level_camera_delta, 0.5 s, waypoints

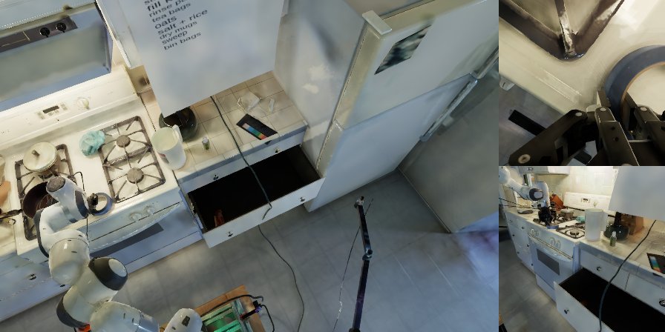R -731 1414 494, -5 100 3, 46 -1 89, 18. Camera 1436, 0 89 46, 100 0 0

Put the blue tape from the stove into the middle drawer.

R570450490499501500482
